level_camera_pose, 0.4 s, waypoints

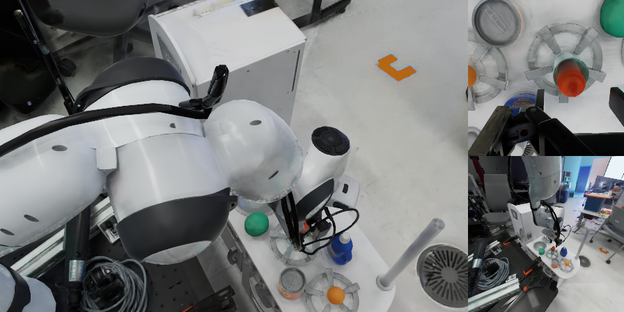R 165 981 441, -1 100 1, -43 -1 90, 67. Camera 1133, 0 84 54, 100 0 0
R541745360499600501457499590067

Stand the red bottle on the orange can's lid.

R542759361499600500457499590066
